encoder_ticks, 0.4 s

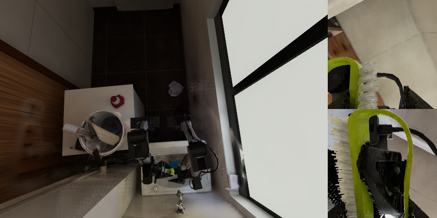R joints 4 111 38 25 -58 106, 343 35 154, 30 86 -41, -88 8 -47, 44. L joints 8 131 62 -8 76 -74, 383 24 133, 19 -96 -22, 88 6 48, 38. Camera 133 -2 1228, -20 1 -98, 5 100 0
2093,3315,2481,2336,1393,3253,44,2142,3541,2758,1957,2918,1205,38

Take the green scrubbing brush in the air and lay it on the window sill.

2091,3317,2481,2322,1403,3254,39,2146,3571,2776,1935,2937,1224,33
